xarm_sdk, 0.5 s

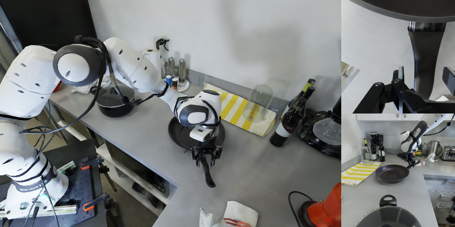R 642 -191 64, -13 -31 -94, 93 -37 -1, 55. Camera 318 -521 770, 31 68 -67, 91 -42 0
arm.set_servo_cartesian([641.5, -190.7, 63.8, -179.5, 19.5, 68.5])
arm.set_gripper_position(557)

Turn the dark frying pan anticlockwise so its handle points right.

arm.set_servo_cartesian([727.9, -210.7, 70.4, -179.5, 20.0, 91.7])
arm.set_gripper_position(554)
